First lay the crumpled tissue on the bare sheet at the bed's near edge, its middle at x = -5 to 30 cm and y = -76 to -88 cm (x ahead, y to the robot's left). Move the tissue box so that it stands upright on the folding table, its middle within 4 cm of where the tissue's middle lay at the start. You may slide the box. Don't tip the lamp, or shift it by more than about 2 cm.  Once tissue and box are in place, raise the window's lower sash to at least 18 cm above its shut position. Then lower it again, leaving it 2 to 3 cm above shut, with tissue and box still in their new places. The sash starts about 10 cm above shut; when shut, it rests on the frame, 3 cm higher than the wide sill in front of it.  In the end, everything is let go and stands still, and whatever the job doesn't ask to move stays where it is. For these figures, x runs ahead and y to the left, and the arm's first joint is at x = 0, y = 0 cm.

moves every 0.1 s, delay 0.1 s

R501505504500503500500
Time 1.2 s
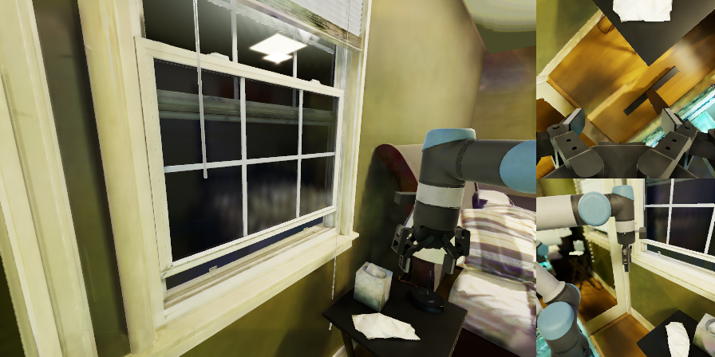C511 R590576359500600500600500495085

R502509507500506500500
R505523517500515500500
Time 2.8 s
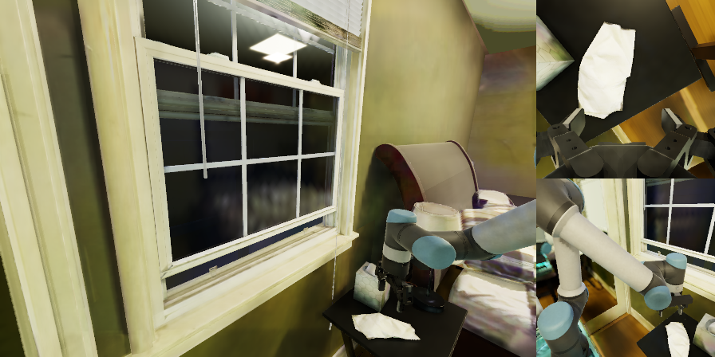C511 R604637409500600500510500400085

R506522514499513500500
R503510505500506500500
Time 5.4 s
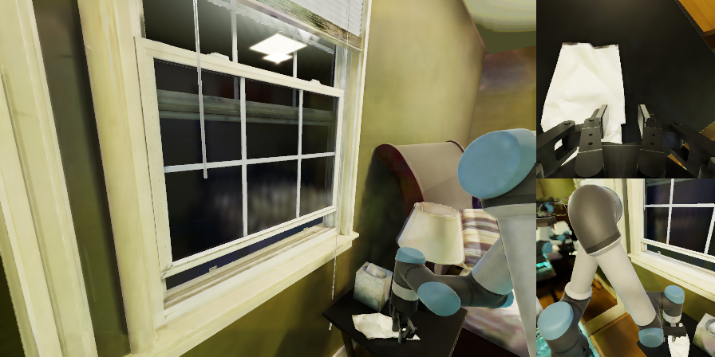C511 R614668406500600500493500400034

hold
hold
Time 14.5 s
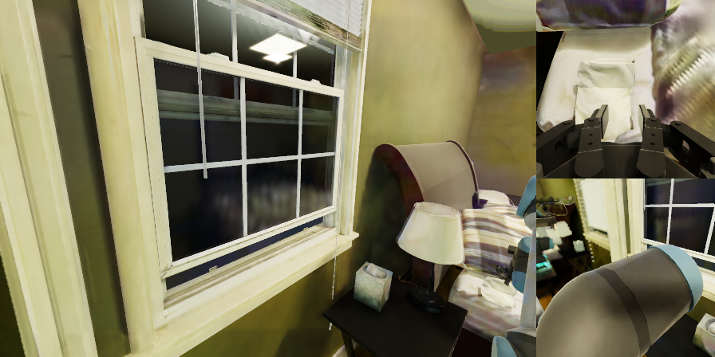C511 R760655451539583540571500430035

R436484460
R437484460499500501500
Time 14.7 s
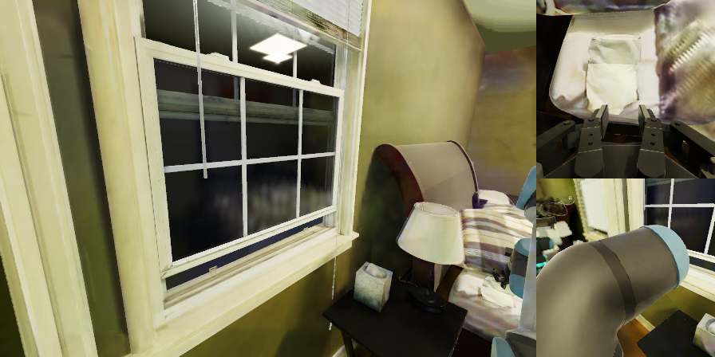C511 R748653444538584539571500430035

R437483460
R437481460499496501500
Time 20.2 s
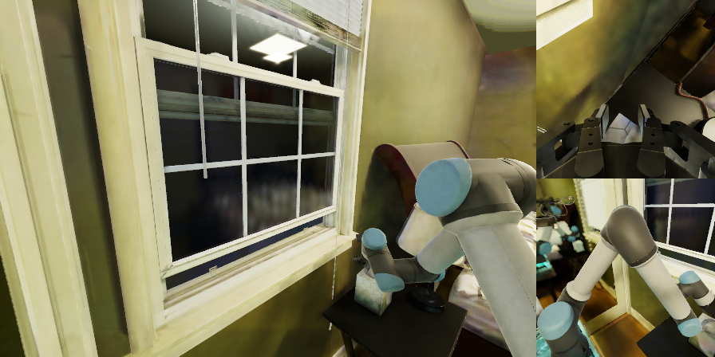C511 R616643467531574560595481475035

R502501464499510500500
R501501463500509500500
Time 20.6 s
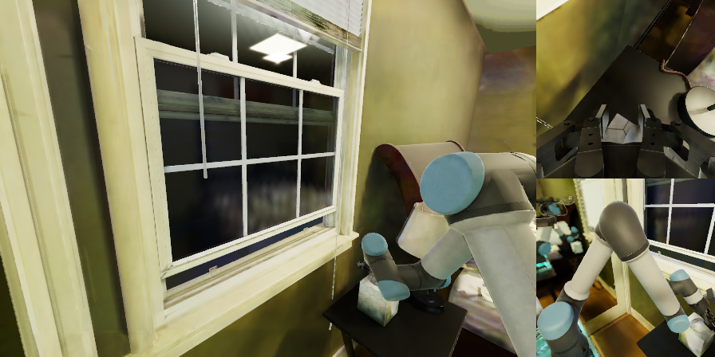C511 R617643455538574555591481464035

R498500464499510500500
R497501463499510500500
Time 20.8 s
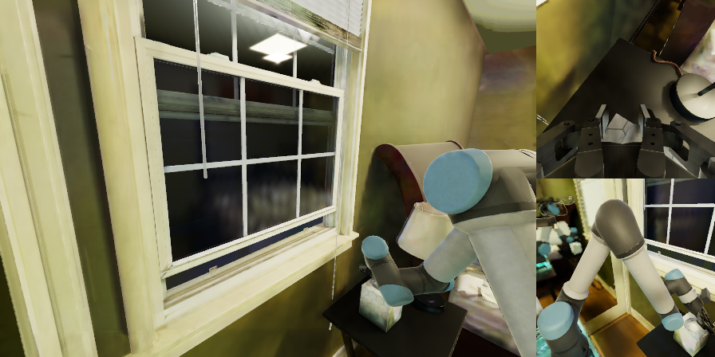C511 R617643449541574553589481458035

R497500469500508500500
R498500475500506500500
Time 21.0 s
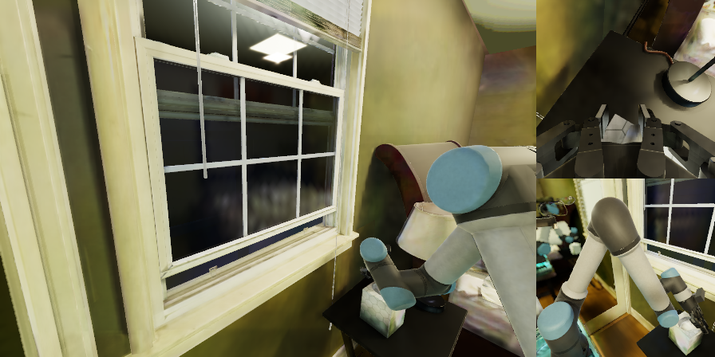C511 R616643443544574550586481453035

R499500487500503500500
R499501493
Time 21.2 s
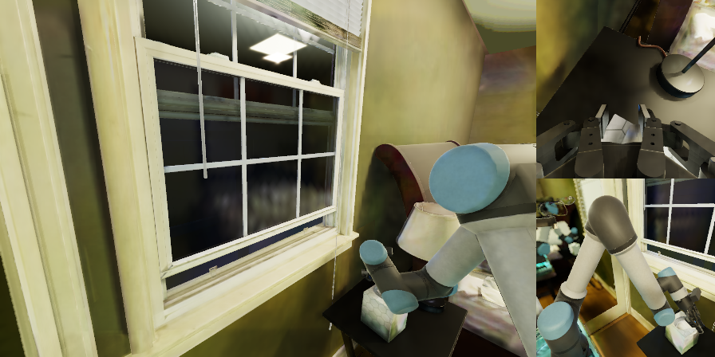C511 R616643439546574549584481450035

R500501498
R500501498
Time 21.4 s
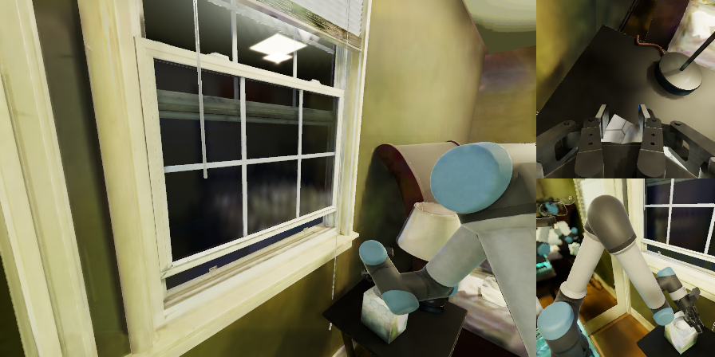C511 R616643438546574549584481449035

R500501498
R500501498
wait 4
R500494501
R501487502
R501471504
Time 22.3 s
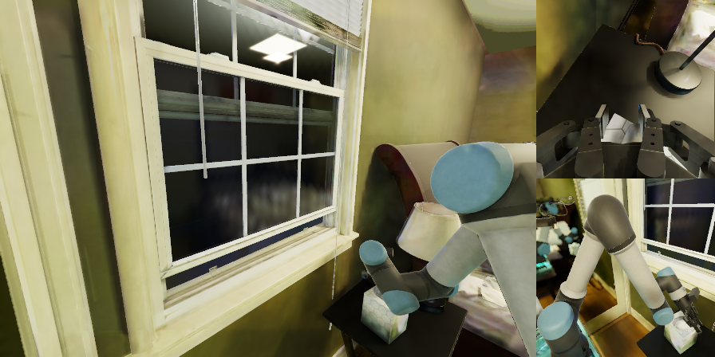C511 R616642438546574548584480450035

R502459507
R494453507502498500500
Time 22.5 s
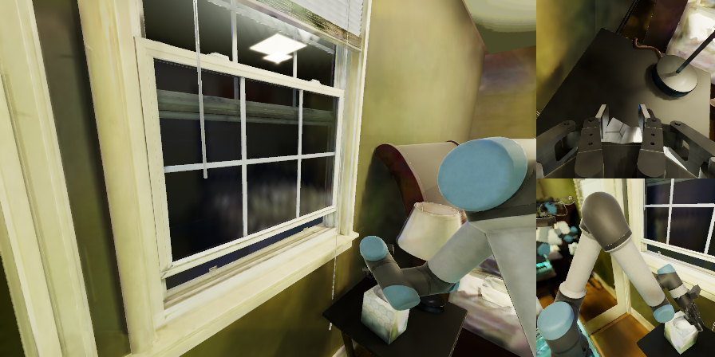C511 R616637438546574548584480450035

R487457506503495501500
R466467501507487503508
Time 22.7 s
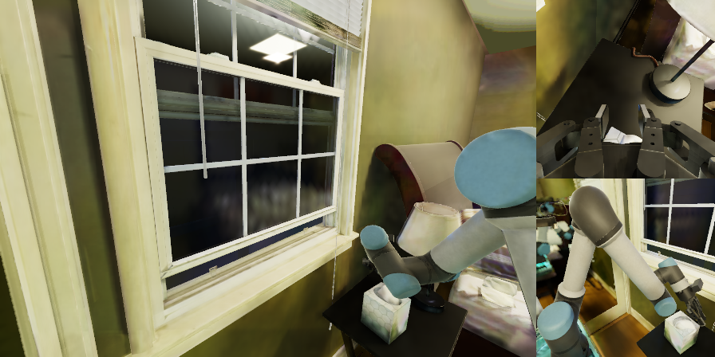C511 R615629439546574549585481451035

R451474498511480504508
R434479494514474505514
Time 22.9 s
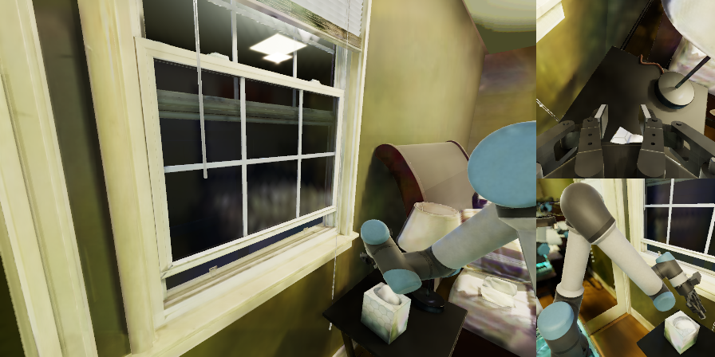C511 R609623439540572556589484457039

R429480493515472506507
R425481492515471506513
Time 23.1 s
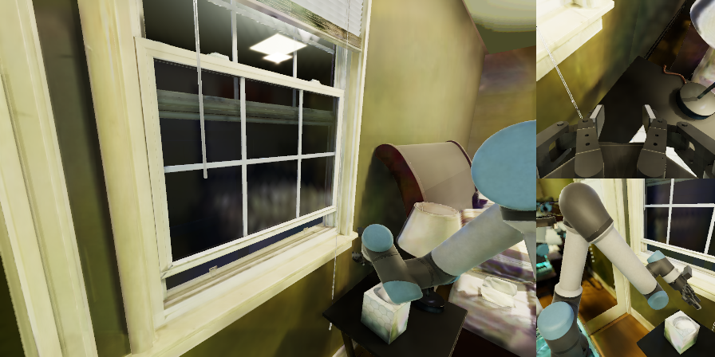C511 R597620438528568568595490471047

R424482491515471506507
R424483490515472506514
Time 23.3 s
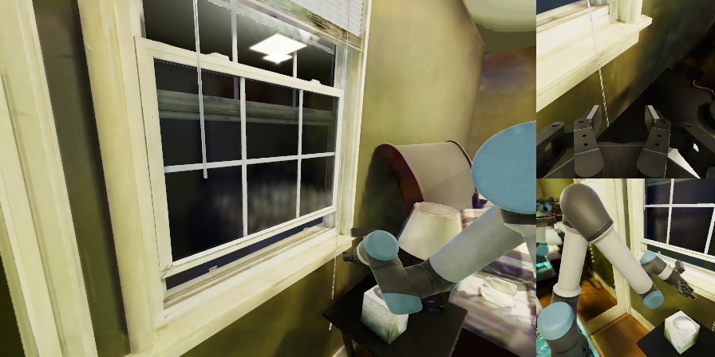C511 R584616437512561578599496488053

R424483489515472506507
R425484489515472506513
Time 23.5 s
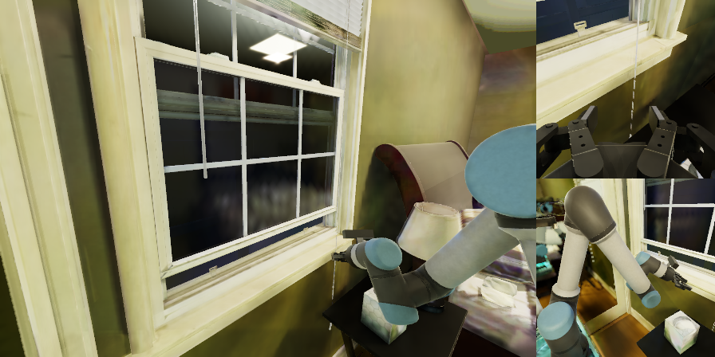C511 R570612435495554584600501505061

R424484489515472505507
R424484489515471505513
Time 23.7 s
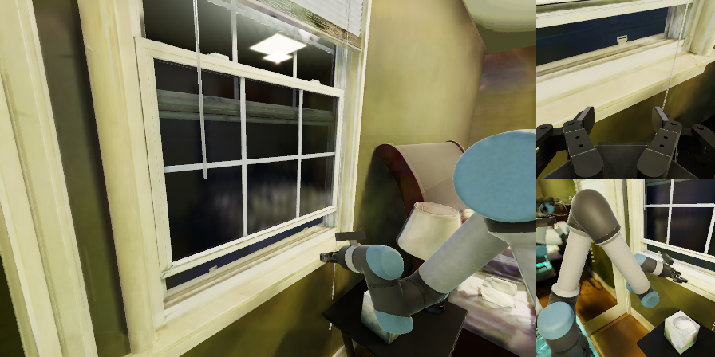C511 R557609433478545587597503523068

R424483489515471505507
R432485490513474505512
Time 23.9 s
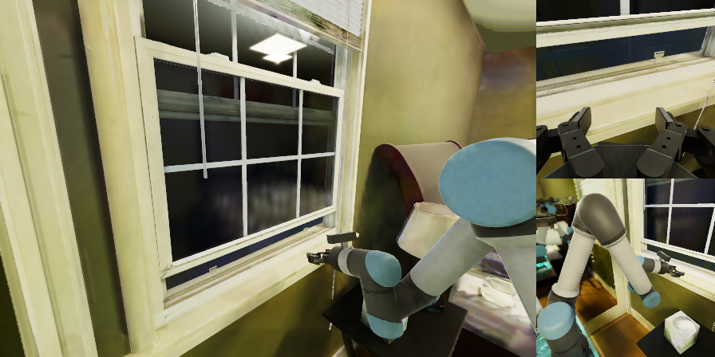C511 R543606431462536585592503540075

R439487492512477505506
R457492494508484503506
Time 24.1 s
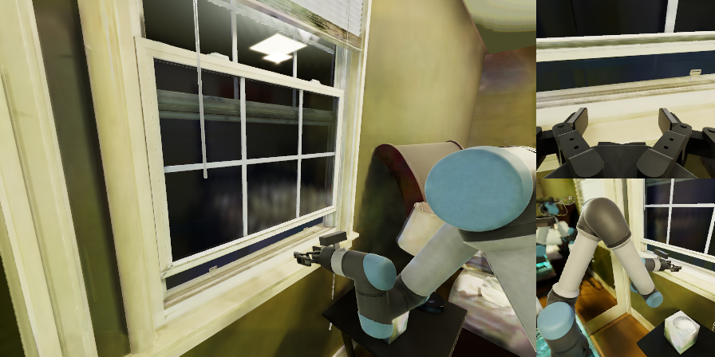C511 R531603429447528580584502554081

R471495496506489502500
R487499499502496501500
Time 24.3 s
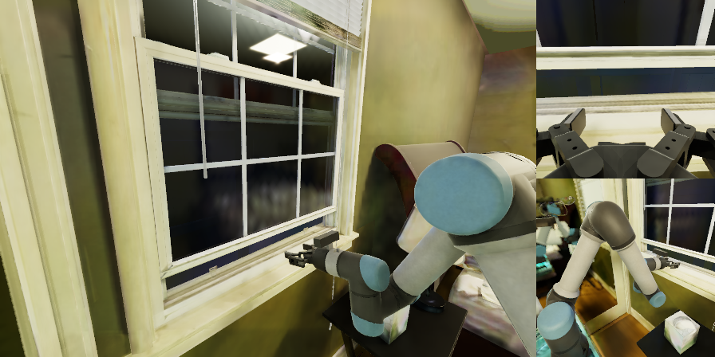C511 R524601428439523576578501562084

R494501500
R498502501
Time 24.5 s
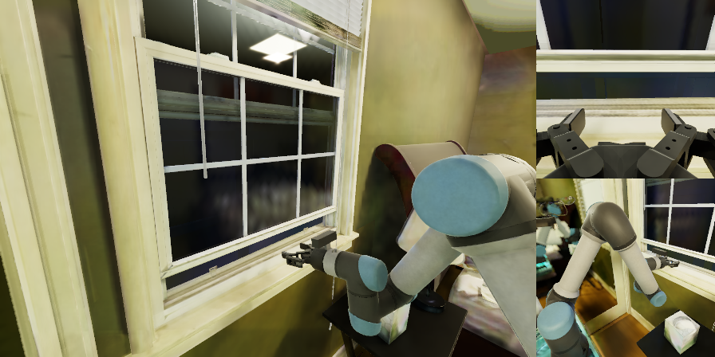C511 R522600427437521575577500564084

R499502501
R499502501
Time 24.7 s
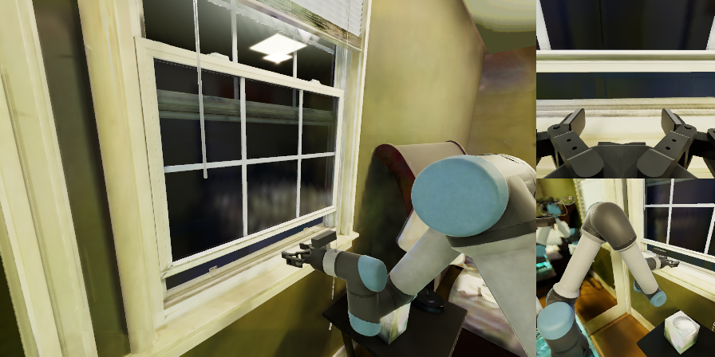C511 R522600427437521575577500564084

R499502501
hold
hold
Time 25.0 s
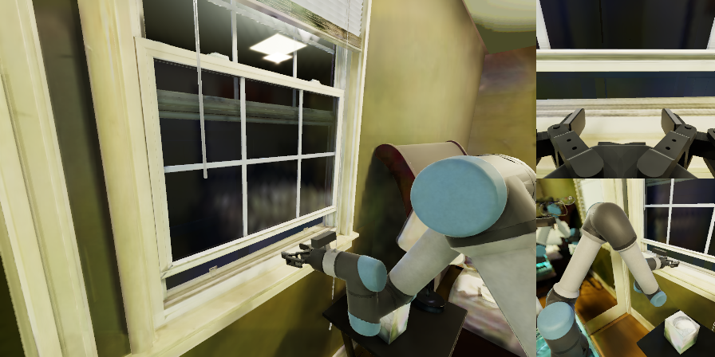C511 R521601427437521575577500564084

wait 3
R496500504
R492501509
R481502520
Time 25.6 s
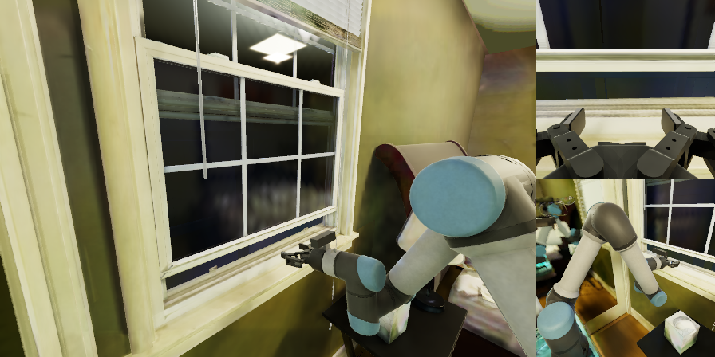C511 R521601428437521575577500564084

R473503528
R468503534
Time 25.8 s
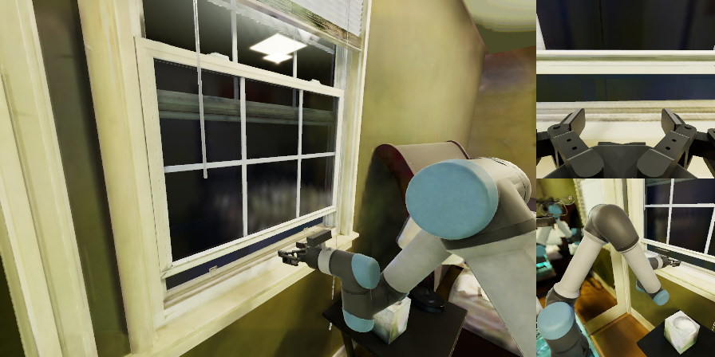C511 R517601432437521575576500564084

R469504533
R473502530
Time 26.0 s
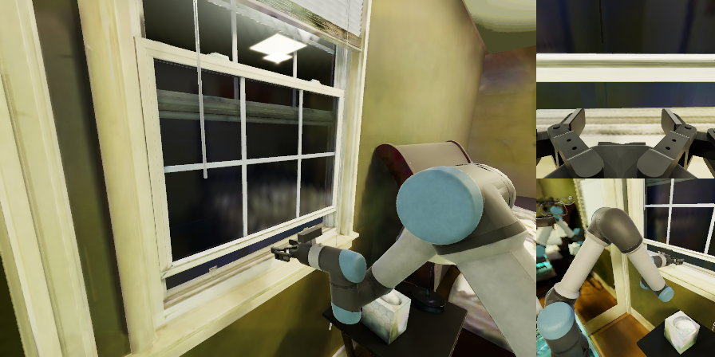C511 R511601438437521575576500565084

R476501527
R485495518
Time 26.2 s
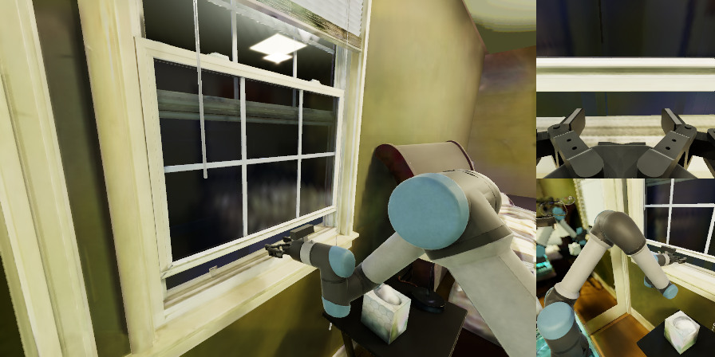C511 R506602443437521575576500565084

R491491511
R497484504
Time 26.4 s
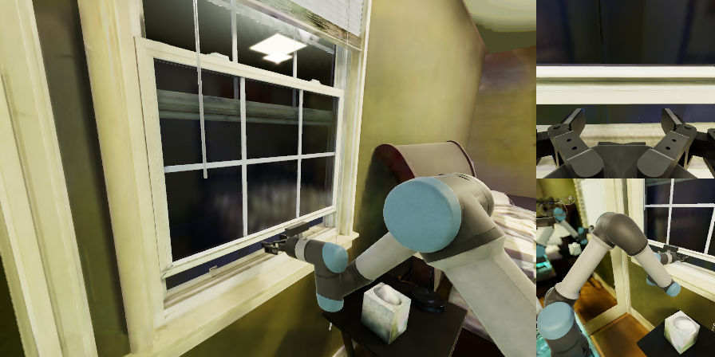C511 R504601447437521575576500565084

R498479502
R500471500
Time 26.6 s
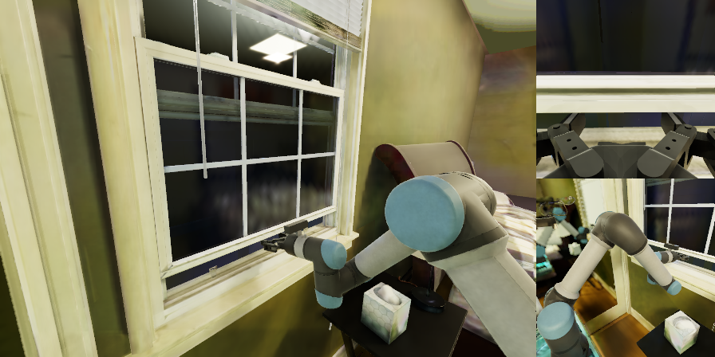C511 R503599447437521575576500565084

R500467500
R500457499
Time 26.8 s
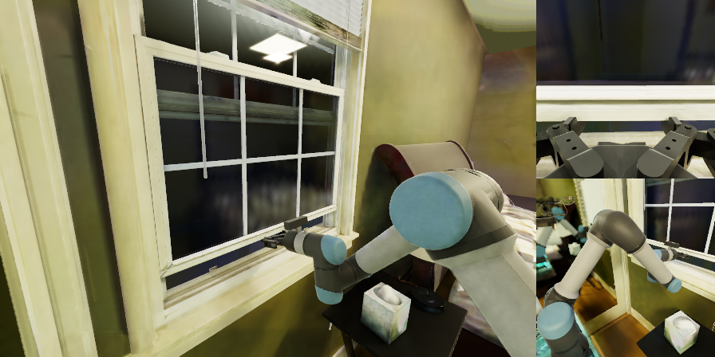C511 R503596447437522574576500564084

R500451500
R500446499
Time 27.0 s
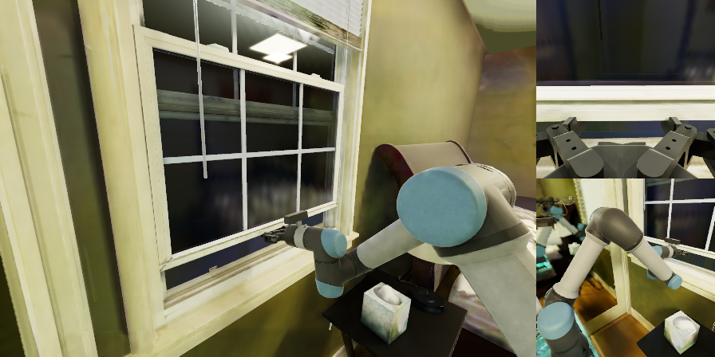C511 R503590447437523574576501564084

R500445500
R501452499
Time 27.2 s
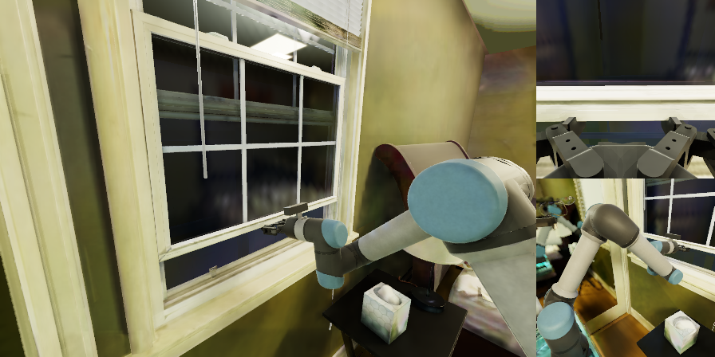C511 R503583447437523574577501564084

R500460499503500501500
R500473499
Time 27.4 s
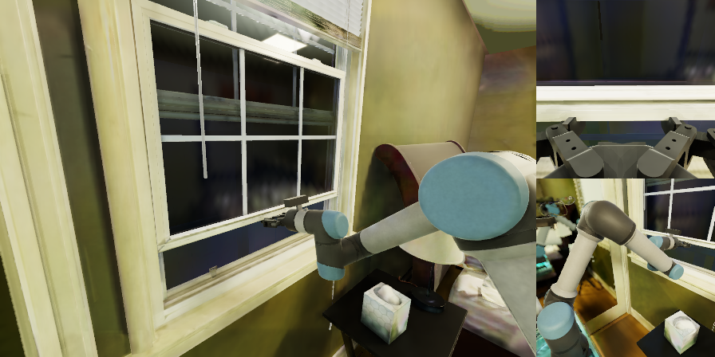C511 R503578447437523574576501564084

R500480500
R502490498
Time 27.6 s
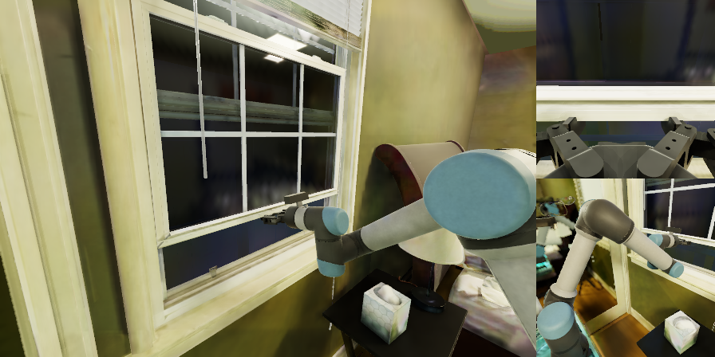C511 R503575447437523574577500564084

R503496496
R509501489
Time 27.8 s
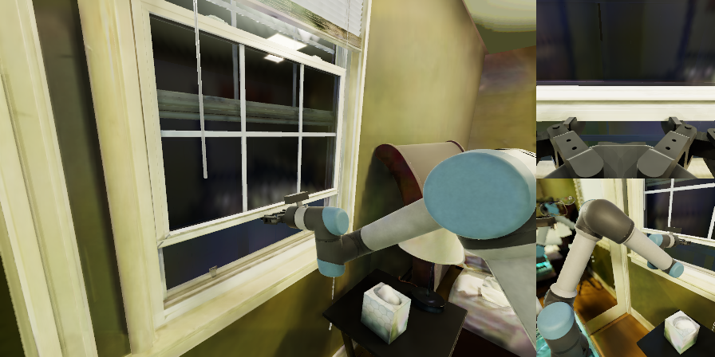C511 R503575447437523575576500564084

R513506485
R519502478
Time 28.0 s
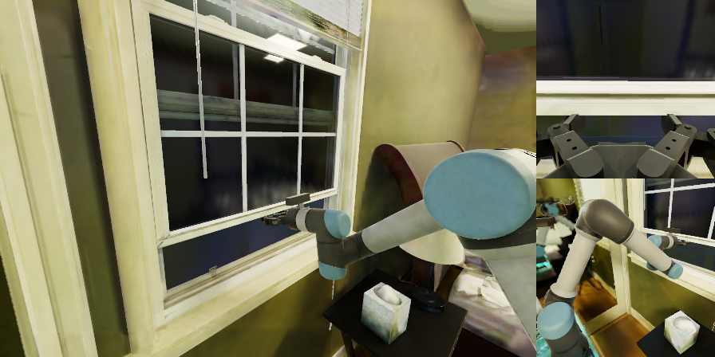C511 R505576445437522575576500564084

R521494476
R518480481
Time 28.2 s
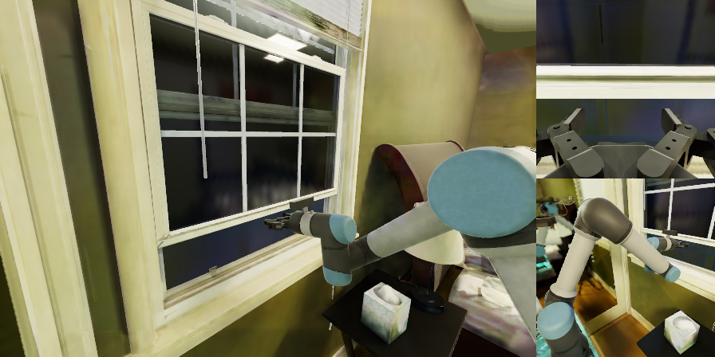C511 R508577442437521575576500565084

R512472488
R505471496
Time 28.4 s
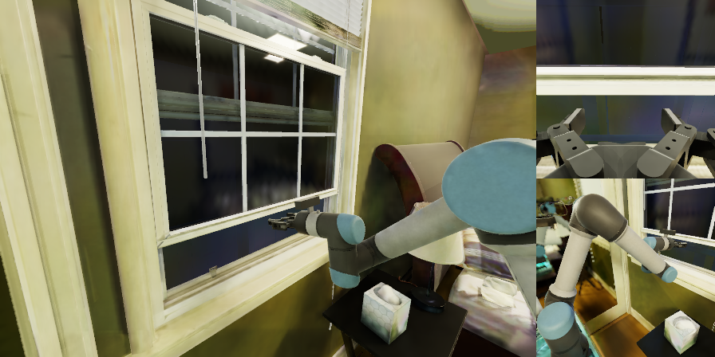C511 R510574438437521575576500565084

R503477497
R502487499
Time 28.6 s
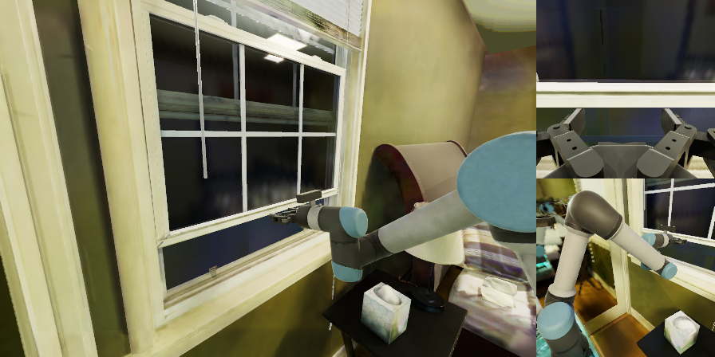C511 R511570438437521575576500565084

R502492499
R501496500
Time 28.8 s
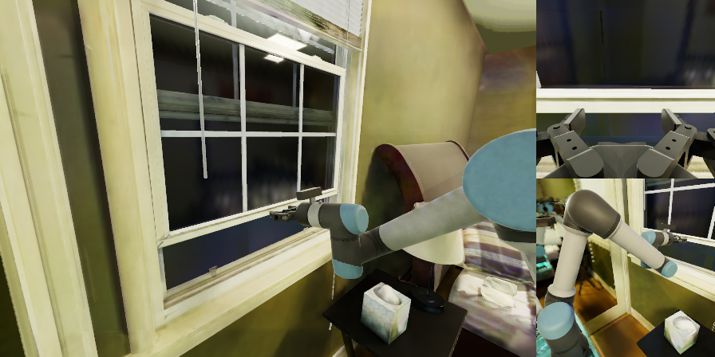C511 R511568437437521575576500565084

R501497500
R501498500
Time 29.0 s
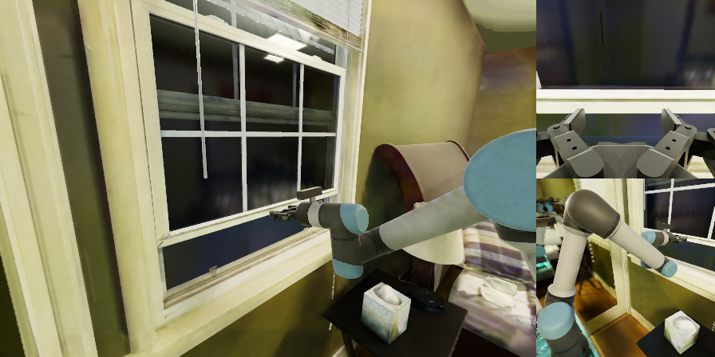C511 R511568437437521575576500565084

hold
hold
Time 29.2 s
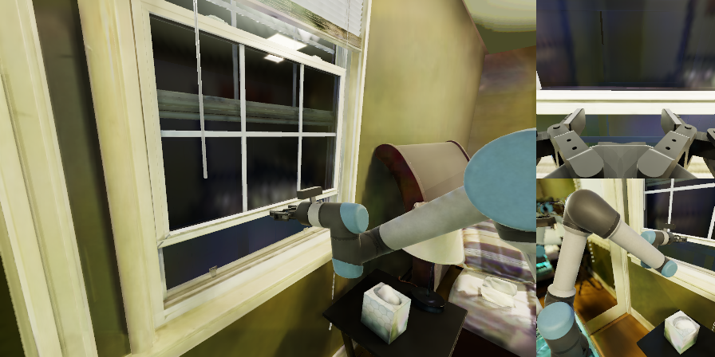C511 R511567437437521575576500564084

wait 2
R501493500
R501486500
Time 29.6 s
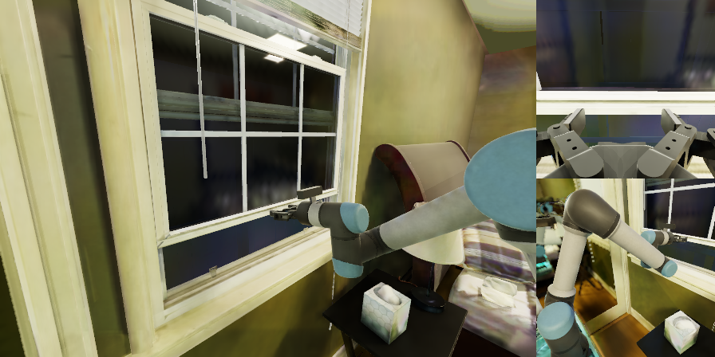C511 R511567437437521575576500564084

R498474502
R495468505
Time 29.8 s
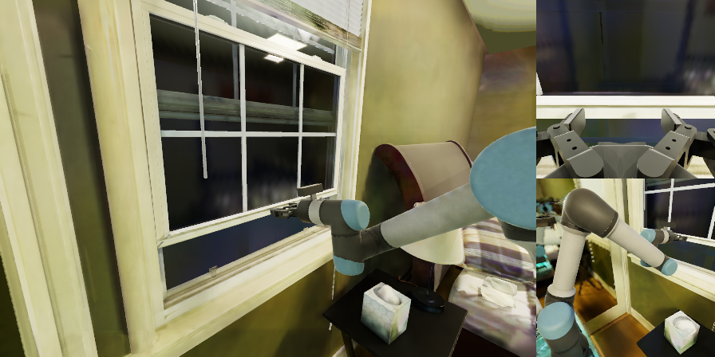C511 R512564437437521575577500564084

R488475514
R482488521
